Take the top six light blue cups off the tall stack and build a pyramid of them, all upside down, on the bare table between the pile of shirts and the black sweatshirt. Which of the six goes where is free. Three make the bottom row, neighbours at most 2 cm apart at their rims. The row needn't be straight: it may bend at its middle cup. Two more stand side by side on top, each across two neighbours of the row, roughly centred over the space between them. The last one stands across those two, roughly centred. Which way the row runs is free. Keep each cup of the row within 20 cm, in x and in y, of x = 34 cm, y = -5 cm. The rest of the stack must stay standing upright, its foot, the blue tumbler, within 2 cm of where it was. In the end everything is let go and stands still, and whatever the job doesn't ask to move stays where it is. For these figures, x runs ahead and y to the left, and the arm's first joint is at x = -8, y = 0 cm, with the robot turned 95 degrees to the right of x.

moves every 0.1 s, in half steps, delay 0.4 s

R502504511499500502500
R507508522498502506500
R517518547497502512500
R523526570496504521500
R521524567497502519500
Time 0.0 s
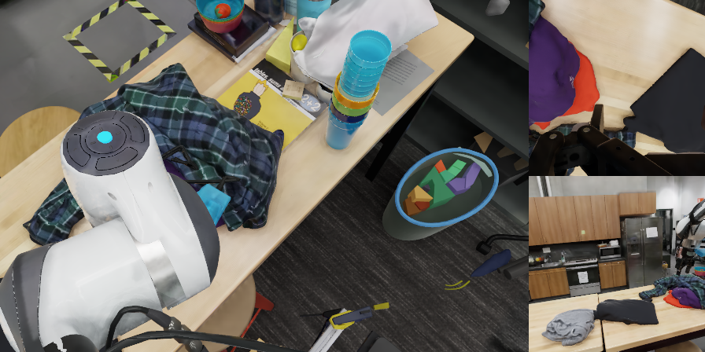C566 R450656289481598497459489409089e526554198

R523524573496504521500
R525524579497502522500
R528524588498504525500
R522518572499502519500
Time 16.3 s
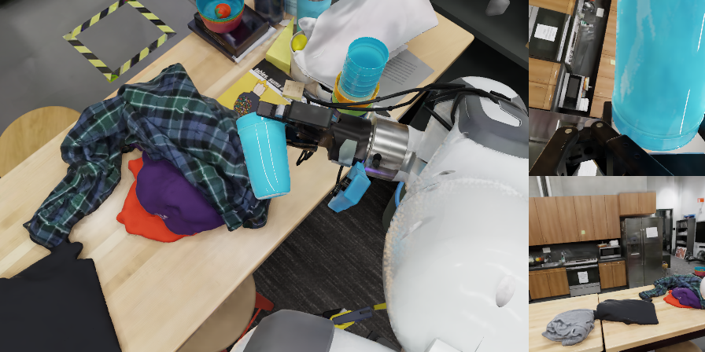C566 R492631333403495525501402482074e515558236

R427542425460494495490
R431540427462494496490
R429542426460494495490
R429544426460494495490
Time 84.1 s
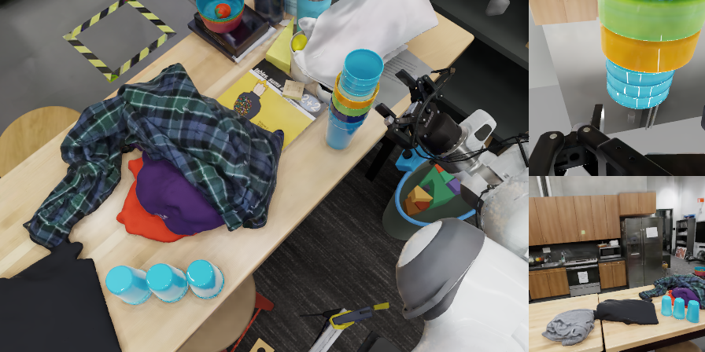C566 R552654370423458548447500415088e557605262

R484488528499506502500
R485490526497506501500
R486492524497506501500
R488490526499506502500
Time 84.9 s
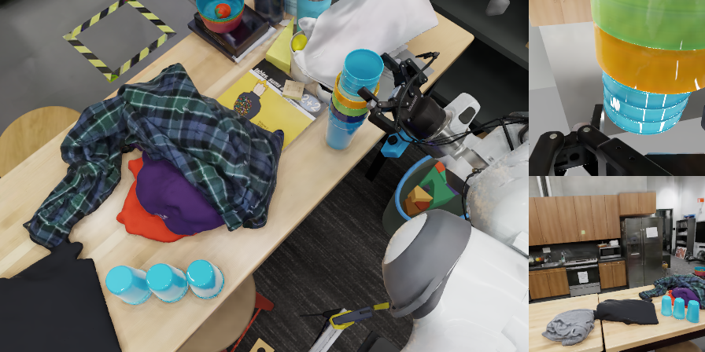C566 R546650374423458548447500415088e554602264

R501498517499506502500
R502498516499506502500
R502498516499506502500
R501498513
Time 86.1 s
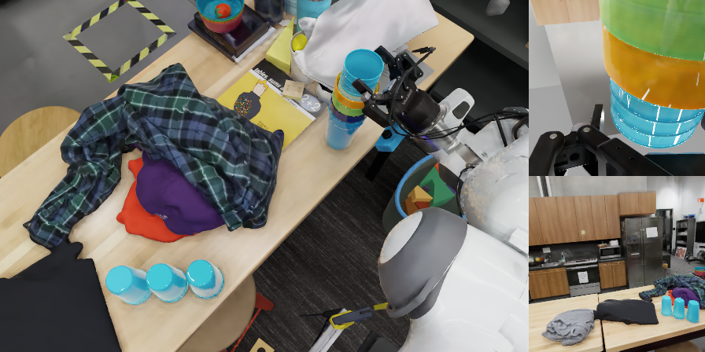C566 R544649377425457550445499417088e553601264

R501500498500500500460
R501500498500500500460
R501500498500500500460
R500500500500500500460
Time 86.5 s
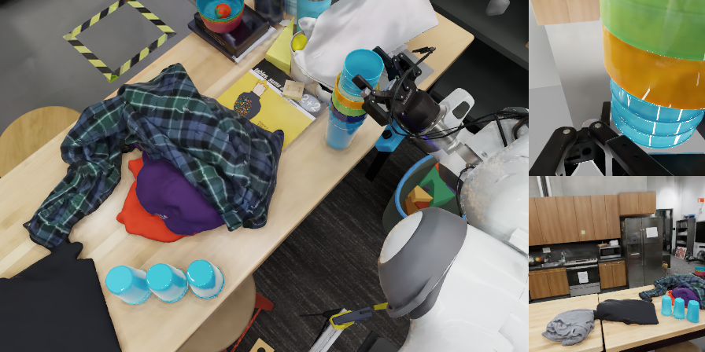C566 R544649377425457550445499417074e553601264

hold
hold
hold
hold
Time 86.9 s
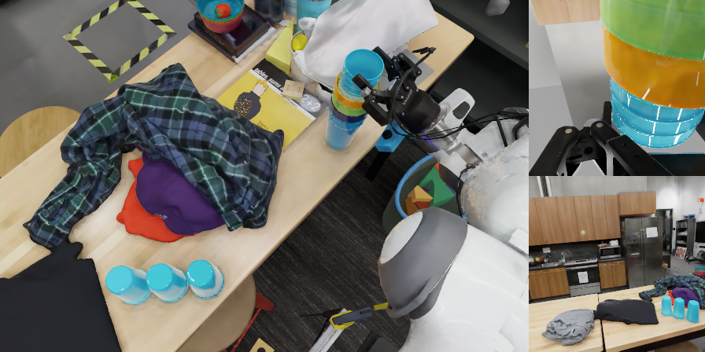C566 R544649377425457550445499417074e553600264

R500494500
R500488500
R500466500
R500444500
R500412500
R500386500
R498368499
R498358496
R492374490489496502490
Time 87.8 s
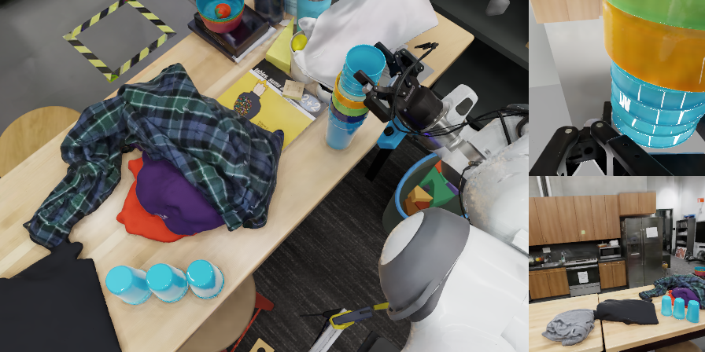C566 R545643377425457550445500417074e552597262

R488392482482492502490
R480426472472486506490
R474454466465480510490
R466480458459476511490
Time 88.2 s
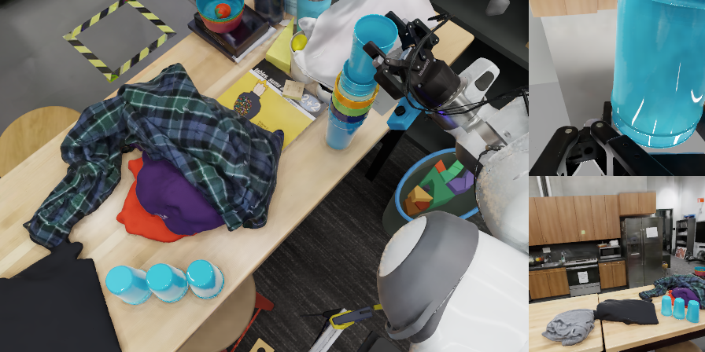C566 R544623377424457549446500416074e548587258

R462496453455472511490
R458504448453470509490
R456504444451470508490
R452504439451470508490
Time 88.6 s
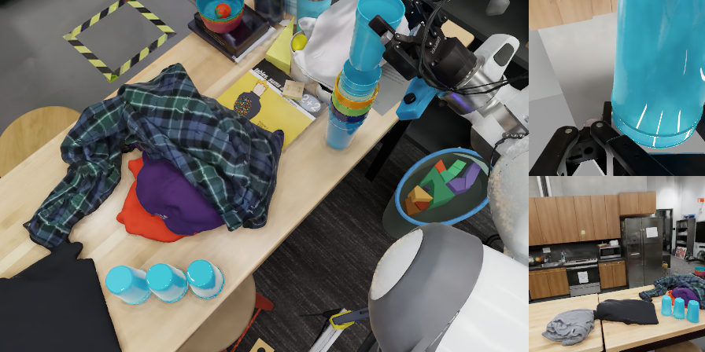C566 R540612373421462548455483412074e543577252

R448504437451472508490
R445506435451472506490
R442510432451472506490
R440512431449474505490
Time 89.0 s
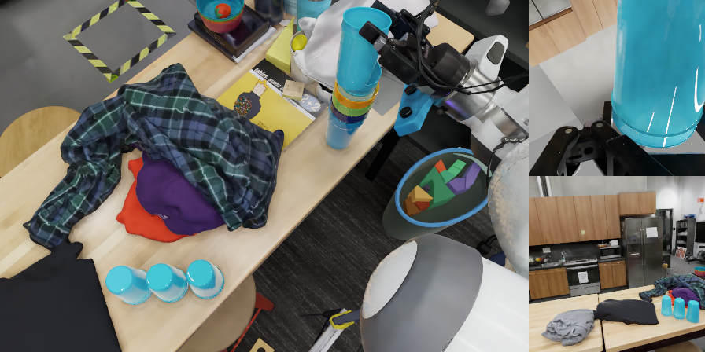C566 R534613367417467545467463413074e540573249

R436514431449474505490
R434518430449476505490
R431520430447476503490
R429524429447478503490
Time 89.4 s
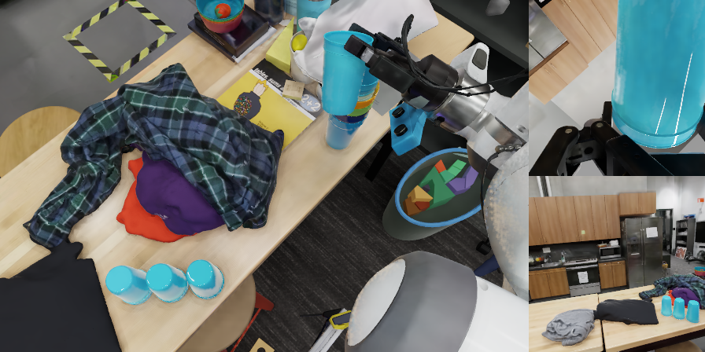C566 R525615358412475541482438423074e535567244

R428526431447478503490
R449518450461484501490
R450520452462486499490
R448522448458486498490
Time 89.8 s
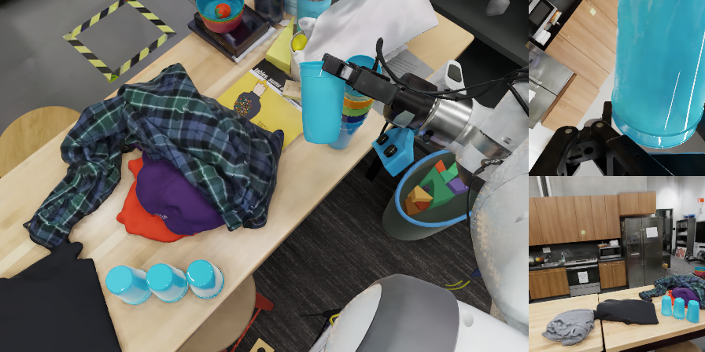C566 R516618349409481536492422437074e531563240

R458518458466488497490
R452520453463488497490
R447522450461486498490
R457518457466488497490
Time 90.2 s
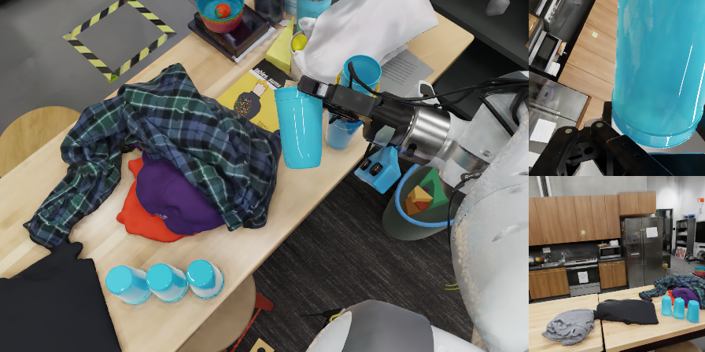C566 R506623341406486532498410456074e526560236

R451522455463488497490
R447526450459488497490
R454522457466490497490
R449524454464490496490
